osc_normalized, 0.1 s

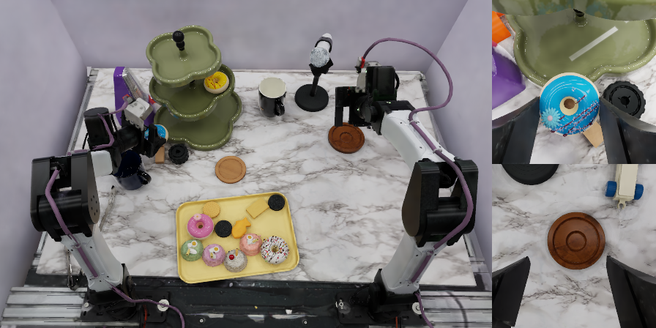R 477 -275 133, 71 4 -70, 6 -100 0, 86. L 458 282 71, 74 -54 -39, -59 -81 -1, 63. Camera -165 16 955, 51 0 -86, 1 -100 0

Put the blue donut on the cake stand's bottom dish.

[0.000, 0.000, 0.000, 0.000, 0.000, 0.000, -1.00, 0.000, 0.000, 0.000, 0.000, 0.000, 0.000, 0.47]
